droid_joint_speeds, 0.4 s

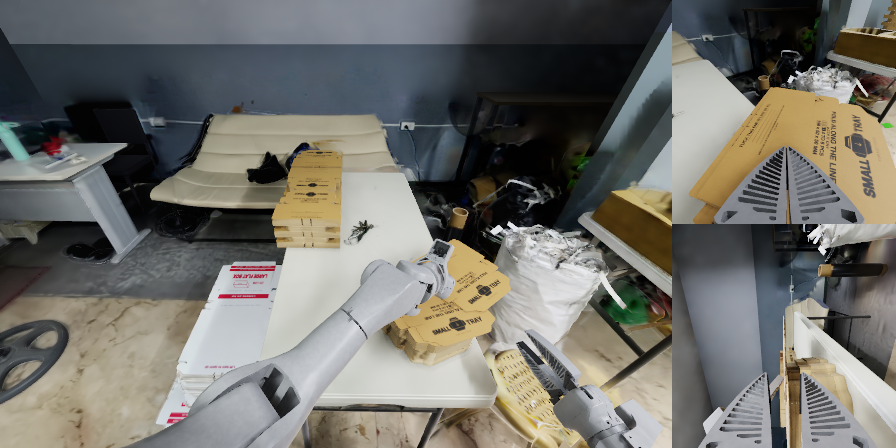R joints -72 0 56 -83 64 -65 49, 397 -421 127, 98 21 0, 0 0 -100, 41. L joints 27 -11 46 -80 -17 48 12, 597 -284 141, 63 -52 -58, -64 -77 0, 0. Base. Camera 52 25 716, 81 0 -59, 0 -100 0

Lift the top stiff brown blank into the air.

[0.00, 0.00, 0.00, 0.00, 0.00, 0.00, 0.00, 0.66, 0.06, 0.04, 0.13, -0.13, -0.14, 0.02, 0.20, 1.00, 0.000, 0.000, 0.000]
